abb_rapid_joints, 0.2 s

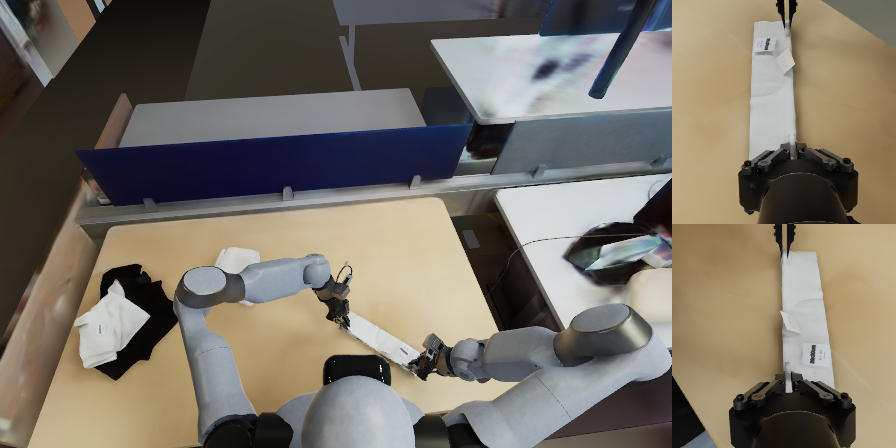R joints -105 -37 24 131 80 -6 1, 291 -212 32, 25 36 -90, 83 -56 0, 9. L joints 150 63 -93 -84 -36 7 55, 422 -19 30, -24 -36 -90, -83 57 0, 9. Camera -89 29 1219, 64 -1 -77, 0 -100 0
T_ROB_R: MoveAbsJ [-105.0,-37.3,24.5,131.1,79.9,-5.6,1.4], vmax, fine, tool0;
T_ROB_R: g_MoveTo 8.7;
T_ROB_L: MoveAbsJ [149.8,63.4,-93.0,-83.7,-35.7,6.9,54.6], vmax, fine, tool0;
T_ROB_L: g_MoveTo 8.6;

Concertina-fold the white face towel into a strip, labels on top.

T_ROB_R: MoveAbsJ [-105.7,-37.1,24.7,130.8,79.7,-5.4,1.7], vmax, fine, tool0;
T_ROB_R: g_MoveTo 0.0;
T_ROB_L: MoveAbsJ [150.0,63.4,-92.8,-83.5,-35.5,6.7,54.5], vmax, fine, tool0;
T_ROB_L: g_MoveTo 0.0;
